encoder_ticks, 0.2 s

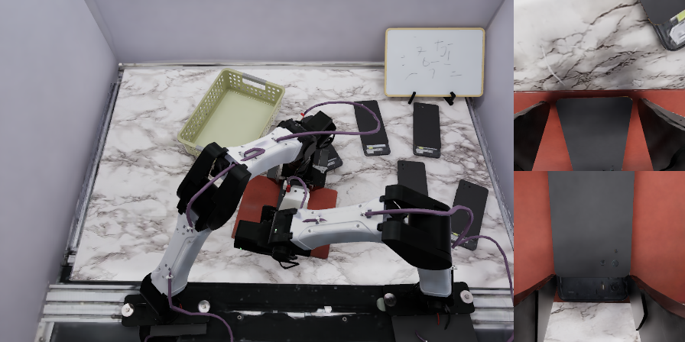R joints 75 113 71 -47 40 88, 165 15 25, 60 -15 -78, -25 -97 0, 75. L joints -47 129 100 -48 -7 -32, 319 -23 22, 25 -8 -96, -24 -97 1, 92. Camera -155 76 940, 49 0 -87, -3 -100 -2
2899,3332,2861,1516,2498,3052,75,1514,3514,3184,1504,1969,1683,92

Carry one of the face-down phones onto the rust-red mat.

2899,3332,2861,1516,2498,3052,62,1514,3514,3184,1504,1969,1683,92
